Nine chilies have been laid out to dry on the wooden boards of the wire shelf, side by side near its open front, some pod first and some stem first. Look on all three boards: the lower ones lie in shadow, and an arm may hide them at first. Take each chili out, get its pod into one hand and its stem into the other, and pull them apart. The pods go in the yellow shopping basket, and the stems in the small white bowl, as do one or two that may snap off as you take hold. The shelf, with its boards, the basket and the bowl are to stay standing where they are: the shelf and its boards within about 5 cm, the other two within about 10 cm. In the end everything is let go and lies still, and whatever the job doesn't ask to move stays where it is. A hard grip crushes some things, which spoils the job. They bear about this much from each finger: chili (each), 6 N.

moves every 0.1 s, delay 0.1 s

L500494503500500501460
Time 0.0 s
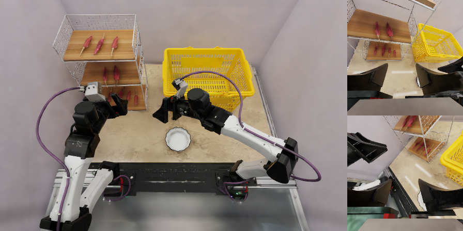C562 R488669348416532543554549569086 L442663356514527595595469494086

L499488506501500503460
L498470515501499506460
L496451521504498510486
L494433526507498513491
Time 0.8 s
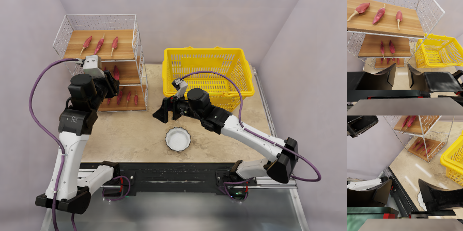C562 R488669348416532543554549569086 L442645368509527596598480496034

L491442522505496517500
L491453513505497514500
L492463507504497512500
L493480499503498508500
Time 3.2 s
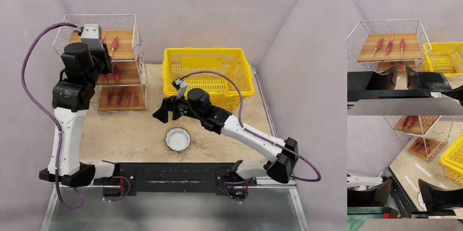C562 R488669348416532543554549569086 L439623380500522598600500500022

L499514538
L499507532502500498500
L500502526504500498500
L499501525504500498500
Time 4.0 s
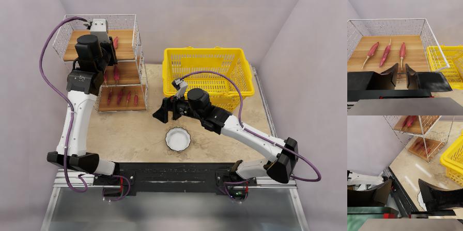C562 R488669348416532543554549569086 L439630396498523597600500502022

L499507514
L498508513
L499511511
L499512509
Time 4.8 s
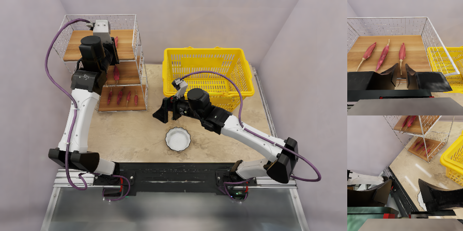C562 R488669348416532543554549569086 L439633399497522598600500503022

L498504500
L498504500
L498504500
L498504500
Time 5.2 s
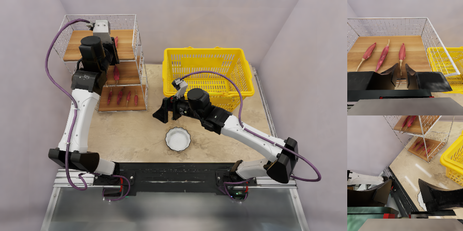C562 R488669348416532543554549569086 L439633400498521598600499502022

L498504500
L499504500
L499504500
L499503499
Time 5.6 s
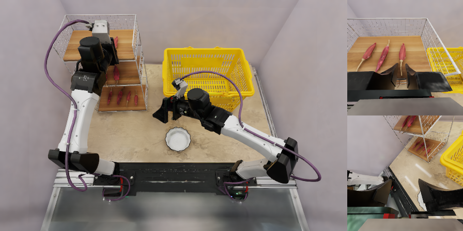C562 R488669348416532543554549569086 L439633400499520598600499502022

L499503499
L499503499
L499502500
L499501500
L499501500499500500484
L500501499499500500484
L500501499499500500490
hold
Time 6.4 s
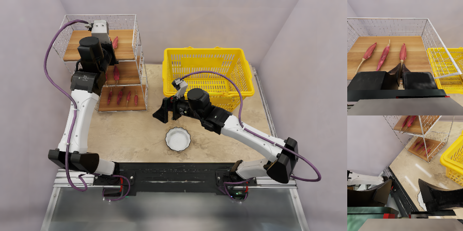C562 R488669348416532543554549569086 L438633400498520598600498502005

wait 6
R501501500500499499500 L501500499
R502501500501498499500 L501498499
R505504500502496497500 L501494497
R507505500504493495500 L501489496
R510507500505491494500 L502484494
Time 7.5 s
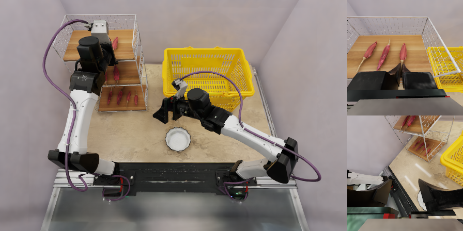C562 R488669348416533542554548569086 L438633398498522597600499502005

R511508500506490493500 L503478492
R511507498506488493500 L504476483506506499500
R511507497506487493500 L505475475509509499500
R511506497507487493500 L507476465511514499500
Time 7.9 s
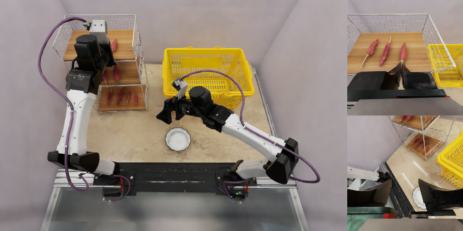C562 R491672348415537538551542575086 L438632395499527596600499501005

R511504497507487494500 L508475457513516499500
R510503497507487494500 L510477455514519499500
R510503497507486495500 L513481457514520500500
R510502498507486495466 L516489461513521501500
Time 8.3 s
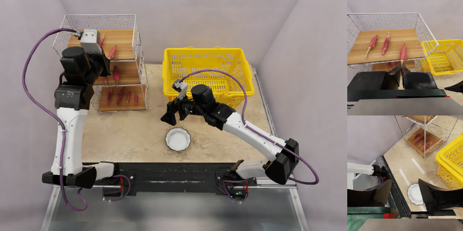C562 R495676348415542531547535581086 L438630380511522597599496490005

R510501498508486496466 L519493464512522501500
R510501498508486496475 L522498467512524501500
R509501498508486496500 L524500469512525502500
R509501498507486496500 L528506474511526502500
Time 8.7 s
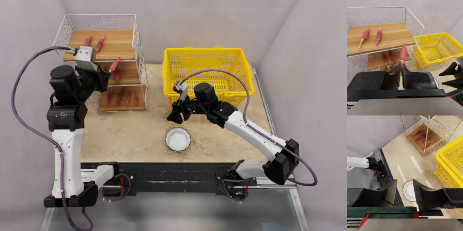C562 R499678348414545525540528587052 L440633367527519594596493474005

R509501498507485496500 L532509478510528503500
R509501498507485497500 L534513486509528504500
R510502498507485497500 L534516490509528504500
R510502497507485497500 L534518494509528505500
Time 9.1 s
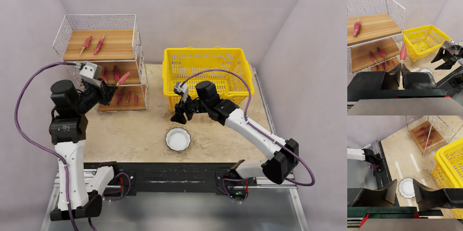C562 R502680349414548518532521593052 L448641358547519586588491454005

R510502497507485498500 L533521497509528505500
R509501497507485498500 L534520497510528505500
R509502497507485498500 L534520497511528504500
R508502497507485499500 L534521495511529503500
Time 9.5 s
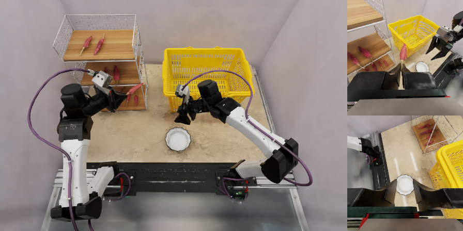C562 R506683349415551512522514597052 L455653356564523573577490437005

R508502497507485499500 L533522495512529503500
R507502497507485499500 L532523494512529502500
R505503496507484499500 L532524494512529502500
R499502496506485500500 L532525493512529501500
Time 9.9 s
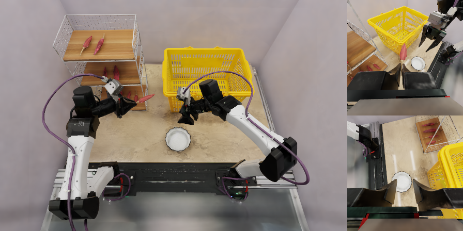C562 R508686349415553506512507599052 L463664353579524556560489421005

R495502496506485500500 L531525492512529500500
R489499496504489501500 L530526492513528499500
R485496495502491502500 L527523492513525498500
R485493495501494503500 L523516493513521497500
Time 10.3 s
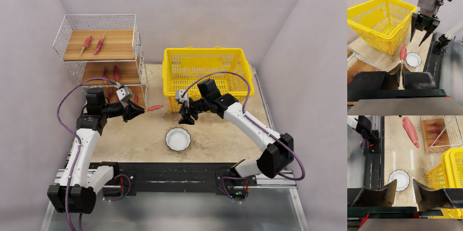C562 R508688350417555501502502600052 L471675351589526537541488410005

R486491495501495503500 L520509494513519497500
R489490498501497503500 L517506496513517496500
R491490499501497503500 L516506496512516497500
R492491500501498503500 L514507496510514497500
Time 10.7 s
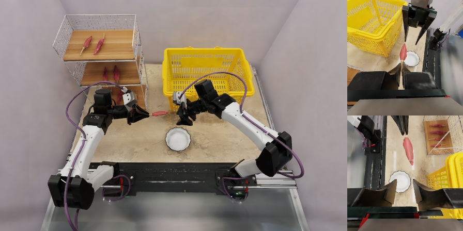C562 R506689348417555499499501600052 L475681349594524525528489405005

R492492500501498503500 L513504496510513497500
R492492500501498503500 L512503496510511496500
R493493500500498503500 L511503496509510496500
R494493500 L511504496509510496500
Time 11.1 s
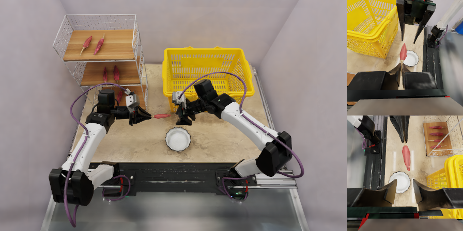C562 R505688348416555499499501600052 L477684348595523519522490403005

R495493500 L511502497509511496500
R495493500 L510501497508510496500
R495493499 L509500497508508497500
R496494499 L507497497508507497500
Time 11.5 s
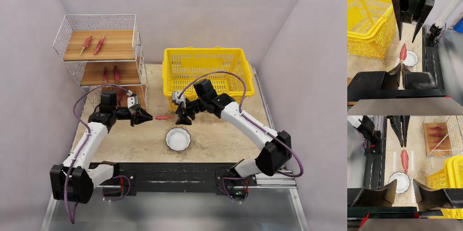C562 R505688349416554499499500600052 L479686348596523516518491402005

R497496498 L507496497508507497500
R498498498 L506496497508506496500
R499499498 L506496497507506496500
L505497498506505497500
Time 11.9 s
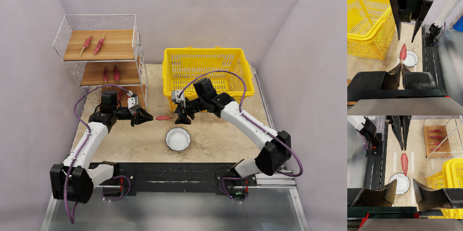C562 R504687349415553498497501600052 L479686348597522514516492402005

L504496499505504498500
L502496501504502499500
L501498501
hold
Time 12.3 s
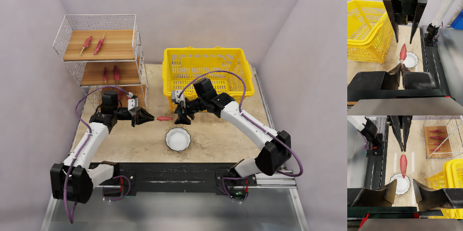C562 R503686348415552497497501600052 L480685347598519511512497401005

hold
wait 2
R493501499
R486502498
R479503498
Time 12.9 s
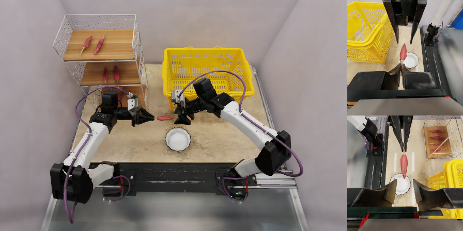C562 R502686348415552496496501600052 L481685347598519511512498401005

R477503501
R478503505502503499500
R479501507502504499500
R482500508502504499500
